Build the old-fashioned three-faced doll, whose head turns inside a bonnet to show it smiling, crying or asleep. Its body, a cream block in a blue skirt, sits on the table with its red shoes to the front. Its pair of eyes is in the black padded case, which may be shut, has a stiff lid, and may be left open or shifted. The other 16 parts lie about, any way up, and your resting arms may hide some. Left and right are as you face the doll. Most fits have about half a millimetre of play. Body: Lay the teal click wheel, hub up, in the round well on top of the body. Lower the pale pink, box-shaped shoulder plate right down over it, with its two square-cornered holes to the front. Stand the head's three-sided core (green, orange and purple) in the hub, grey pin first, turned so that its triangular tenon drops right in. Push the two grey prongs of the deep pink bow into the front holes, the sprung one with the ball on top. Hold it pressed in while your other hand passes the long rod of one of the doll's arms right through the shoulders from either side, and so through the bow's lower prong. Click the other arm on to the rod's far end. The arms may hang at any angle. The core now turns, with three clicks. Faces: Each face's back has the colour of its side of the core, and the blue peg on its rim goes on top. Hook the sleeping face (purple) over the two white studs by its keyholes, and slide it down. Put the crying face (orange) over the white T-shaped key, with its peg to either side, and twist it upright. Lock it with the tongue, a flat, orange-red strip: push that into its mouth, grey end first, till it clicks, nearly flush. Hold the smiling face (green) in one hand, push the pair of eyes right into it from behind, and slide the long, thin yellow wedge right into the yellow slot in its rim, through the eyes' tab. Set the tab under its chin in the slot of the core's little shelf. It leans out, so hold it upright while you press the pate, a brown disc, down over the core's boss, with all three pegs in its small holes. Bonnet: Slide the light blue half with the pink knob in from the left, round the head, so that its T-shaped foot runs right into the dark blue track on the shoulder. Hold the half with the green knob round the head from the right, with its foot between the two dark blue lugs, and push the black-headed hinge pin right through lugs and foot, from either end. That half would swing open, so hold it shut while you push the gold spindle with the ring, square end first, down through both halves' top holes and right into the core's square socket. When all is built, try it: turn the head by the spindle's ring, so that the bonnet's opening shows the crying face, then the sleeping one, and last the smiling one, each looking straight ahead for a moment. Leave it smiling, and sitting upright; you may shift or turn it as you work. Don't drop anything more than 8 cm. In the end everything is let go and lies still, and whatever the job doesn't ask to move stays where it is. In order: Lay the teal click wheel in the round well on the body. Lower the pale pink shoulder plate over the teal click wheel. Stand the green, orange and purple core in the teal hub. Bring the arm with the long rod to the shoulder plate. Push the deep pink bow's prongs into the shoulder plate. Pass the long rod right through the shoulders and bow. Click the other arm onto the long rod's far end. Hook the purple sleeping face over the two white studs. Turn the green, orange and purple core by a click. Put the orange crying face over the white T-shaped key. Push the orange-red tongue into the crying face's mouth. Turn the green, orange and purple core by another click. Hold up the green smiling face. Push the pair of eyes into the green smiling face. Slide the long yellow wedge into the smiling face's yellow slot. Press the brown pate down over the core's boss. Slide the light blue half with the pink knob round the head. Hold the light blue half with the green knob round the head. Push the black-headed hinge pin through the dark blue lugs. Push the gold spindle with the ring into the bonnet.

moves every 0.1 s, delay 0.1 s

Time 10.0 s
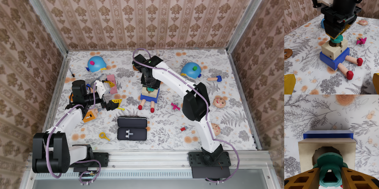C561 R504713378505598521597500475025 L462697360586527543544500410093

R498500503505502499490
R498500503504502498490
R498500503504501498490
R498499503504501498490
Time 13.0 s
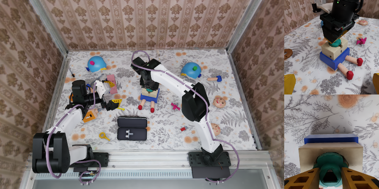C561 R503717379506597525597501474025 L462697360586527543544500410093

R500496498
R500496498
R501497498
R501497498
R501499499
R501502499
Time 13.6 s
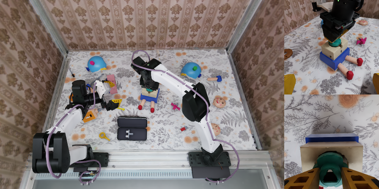C561 R503716379505597526597502474025 L462697360586527543544500410093

R501505500
R501505501
R503505501
R504505500499501499490
R502506498
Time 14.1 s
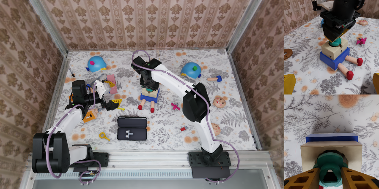C561 R503715379505597526597502474025 L462697360586527543544500410093

R500505496
R498504498
R497503500
R500503502
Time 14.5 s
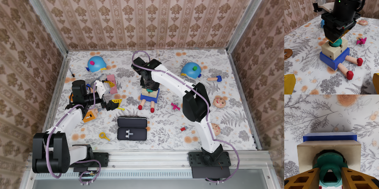C561 R503716378506597525597501474025 L462697360586527543544500410093

R501504503
R500505503
R500507502
R499509502
R499510502
R499510501
R499510501
R499510502
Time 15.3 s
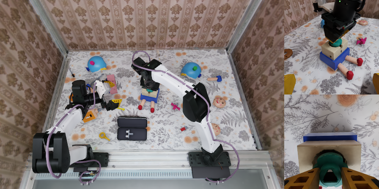C561 R503716378505597525597501474025 L462697360586527543544500410093

R500510502
R500510502
R500510501
R501508500
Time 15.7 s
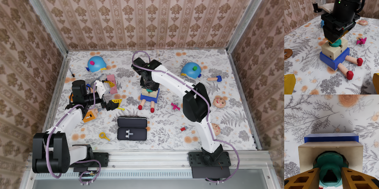C561 R503717379505596526597502474025 L462697360586527543544500410093

R501507499
R501507499
R501506500
R501505500
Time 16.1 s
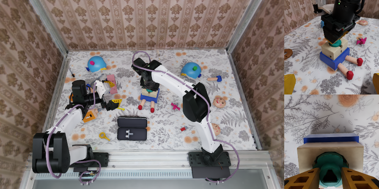C561 R503717379505596526596502473025 L462697360586527543544500410093

R501505500
R500505499
R500505499
R501504500
R501502500
hold
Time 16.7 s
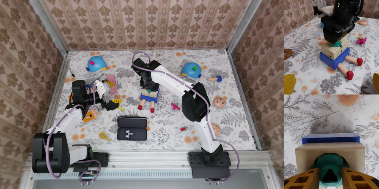C561 R503719379505597525596502473025 L462697360586527543544500410093

hold
hold
R500499501501499500514 L498505504495494502500
R500498501501499500512 L495509507490487504500
R500499500500499500511 L493513510486482506500
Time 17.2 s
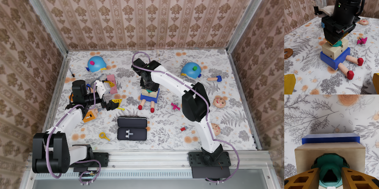C561 R503719379505597525596502473031 L462697361585528544546500411093

L491517510483478507500
R499492497 L489521511481475508500
R498486495 L487522512481473508500
R498475493 L485522513483471507500
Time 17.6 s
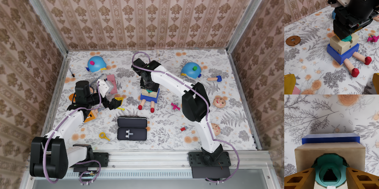C561 R503719379505597525596502473036 L462700363575539554561494421093

R498464490 L483520514485470507500
R505463488499495505500 L482519515487469507500
R514468484496491509500 L481519515489468507500
R522474482495486513500 L480519515491467506500
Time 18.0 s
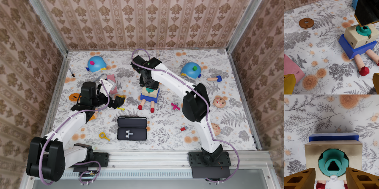C561 R503714378504597525597503475036 L460705366557550565578490439093

R523471486498482519500 L479520515492466506500
R519470492502480523500 L478521516494465505500
R512471495506478525500 L478522516496465505500
R506473496510476526500 L477520517499465505468
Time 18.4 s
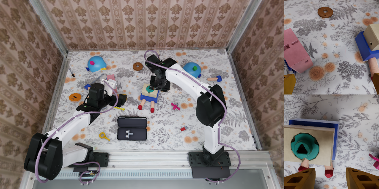C561 R514711372491598516598511486036 L458710368536558573592491462093

R504474496512475526500 L477516518503465504468
R504473497515475525500 L477514518506465504483
R503471499518476525500 L478513518509465503500
R503470499521476524500 L478511517512465503500
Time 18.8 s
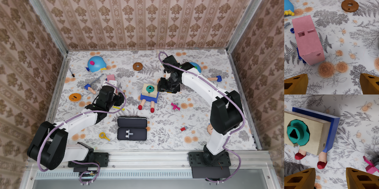C561 R521710369473595515596527501036 L455716371515561578599495485062

R503469500523476523500 L478509517514466502500
R503469500525477521500 L480503513512474501500
R503469500527477521500 L483497510510481500500
R503469500529477519500 L487493507507488500500
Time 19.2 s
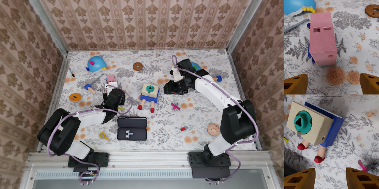C561 R527709366453586520587543523036 L451722375490554583599499512062

R504468500530478518500 L491496504505492501500
R504467500532479517500 L493499503502494501500
R504467499533479516500 L494500502502495502500
R504467499534479515500 L495502501501496502500
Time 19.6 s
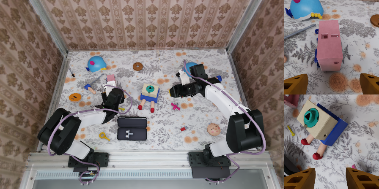C561 R533708365439575527577547543036 L450720376485550585598497519062

R504467499535480514500 L497501501
R505467498536481513500
R506467496536481512500
R506466496537482510500
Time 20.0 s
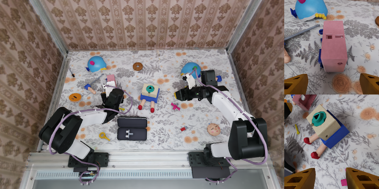C561 R537706363430563533567543560036 L448720376482550585598499522062

R506467496538482509500
R501469496531485507500
R500470496530486506500
R500471495529487505500
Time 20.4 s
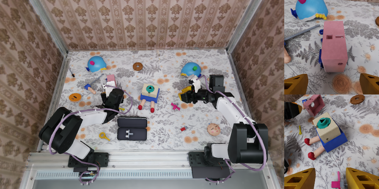C561 R542704363422549539557530576036 L448720376482549585598499522062

R503473494528488505500
R501475495523490505500
R500475495522491504500
R500475494522491504500
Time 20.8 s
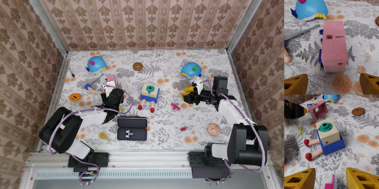C561 R544703362419542541552520583036 L448720376482549585598499522062

R503476493523491504500
R503476494524491504500
R500477494520492503500
R497478494516492503500
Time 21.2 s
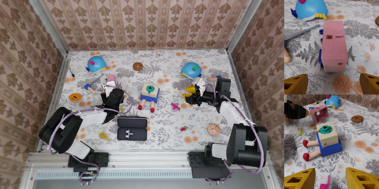C561 R546702362417536543549510587036 L448720376482549585598499522062

R496478495514493502500
R496480495512494502500
R497480496511495502500
R497481496510495503500
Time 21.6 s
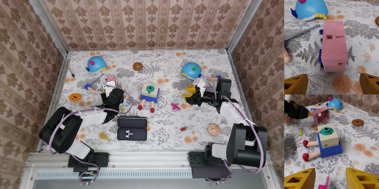C561 R546701361416533542547506588036 L448720376482549585598499522062

R497483496508496503500
R498489497505497502500
R499495498502499501500
hold
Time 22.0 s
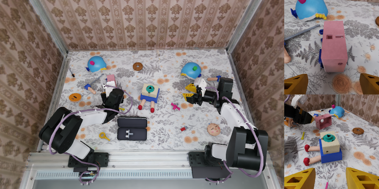C561 R545696361414528542544500590036 L448720376482549585598499522062

hold
hold
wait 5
L499502504
L497503507
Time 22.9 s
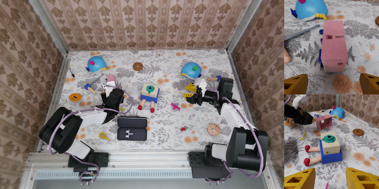C561 R545696360413528542543499590036 L448720376482550585598499522062

L497504510
L497501513
L496500514
L496499514
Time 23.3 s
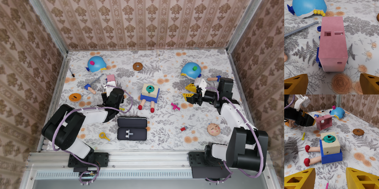C561 R545696360413528542543499590036 L449723377482551584598499521062

L496499514
L497499514
L497499514
L496500514
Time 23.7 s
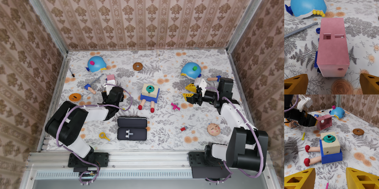C561 R545696360413528542543500590036 L448725380482551584598499521062

L496500514
L495500514
L496498511
L497498511
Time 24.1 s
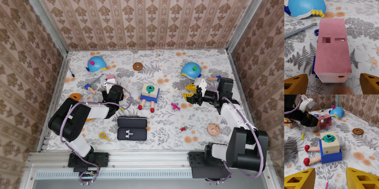C561 R545696360414528542544500590036 L447727383482551584598499521062

L497498511
L496498510
L495499510
L495499511
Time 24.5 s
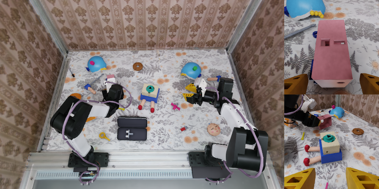C561 R545696360414528542544500590036 L447727385483551584598499521061

L496499510
L496498508
L497497506
L497496505
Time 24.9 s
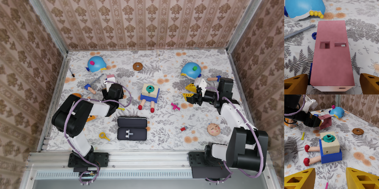C561 R545696360414528542544500590036 L447728387483551584598499521061

L497496505
L497496505
L497497504
L498498502
